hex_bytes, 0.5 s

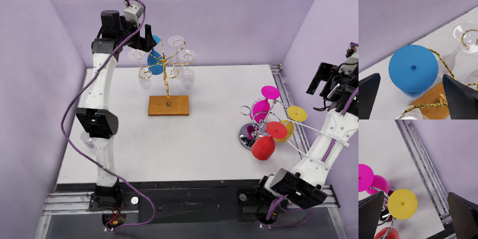R 483 569 471, 34 52 79, 92 0 -40, 90. L -151 588 772, 54 32 78, 83 -6 -56, 88. Camera 954, -2 84 53, 100 2 0

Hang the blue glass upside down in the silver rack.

8008008008008008000107D57EF87E8127FD800083
